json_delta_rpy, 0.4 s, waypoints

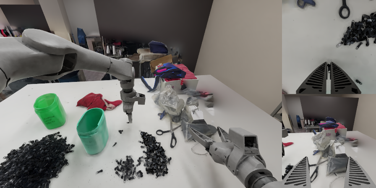R 229 -255 213, 93 1 -36, 1 -100 -1, 119. L 424 96 64, 1 0 -100, -100 -5 -1, 10. Base. Camera -106 27 628, 83 0 -55, 0 -100 -1

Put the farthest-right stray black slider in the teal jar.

{"right": {"position": {"x": 0.0, "y": 0.0, "z": -0.1}}, "left": {"position": {"x": -40.1, "y": 65.9, "z": 130.8}, "rotation": {"roll": 0.2, "pitch": -0.6, "yaw": -3.2}, "grip": 0.04}, "base": {"forward": -0.1, "left": 0.1, "turn_left": 0.0}}
